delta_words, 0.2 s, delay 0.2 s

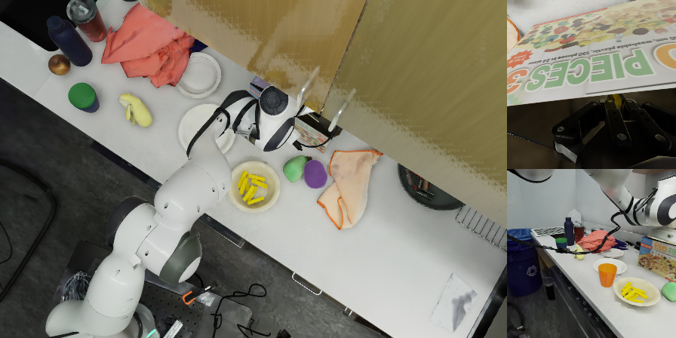R 175 1357 491, 37 87 33, -68 2 73, 11. Camera 1460, 0 98 20, 100 0 0

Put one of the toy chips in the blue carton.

R right 7 down 40 away 9 tipnear 3 ccw 1 tipleft 4 open 13
